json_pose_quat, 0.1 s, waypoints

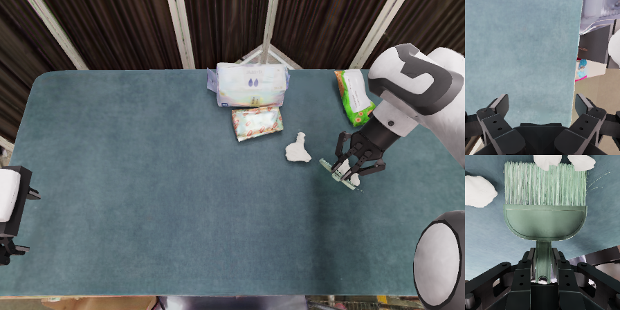R 474 -300 130, -45 47 -76, -69 -72 -3, 21. L 310 338 305, -2 -1 -100, -100 -4 2, 85. Camera 225 -22 843, 38 0 -93, 1 -100 1
{"right": {"position": [0.474, -0.300, 0.130], "rotation": [0.145, -0.872, 0.344, 0.318], "gripper": 0.021}, "left": {"position": [0.310, 0.338, 0.305], "rotation": [0.009, 0.722, -0.692, -0.004], "gripper": 0.085}}

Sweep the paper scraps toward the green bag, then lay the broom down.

{"right": {"position": [0.499, -0.326, 0.131], "rotation": [0.129, -0.872, 0.341, 0.328], "gripper": 0.000}, "left": {"rotation": [0.009, 0.721, -0.693, -0.005]}}
